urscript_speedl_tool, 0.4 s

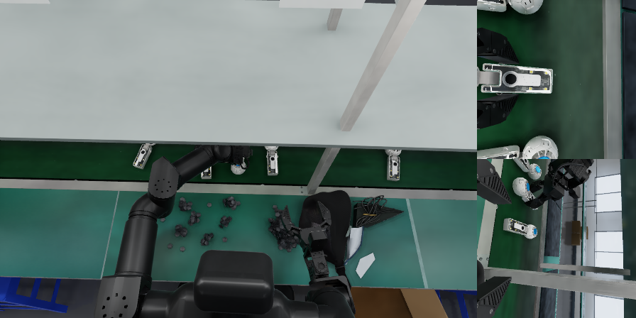R 220 1060 329, -13 26 96, 99 -1 13, 108. L 2 1201 590, 1 93 36, 100 0 -4, 51. Camera 1224, 0 91 42, 100 0 0

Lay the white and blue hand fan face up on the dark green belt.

speedl(in_tool([0.000, 0.000, 0.000, 0.00, 0.00, 0.00]), a=5) # right
rq_move(0) # right
speedl(in_tool([-0.002, 0.000, -0.001, 0.00, 0.00, 0.00]), a=5) # left
rq_move(231) # left
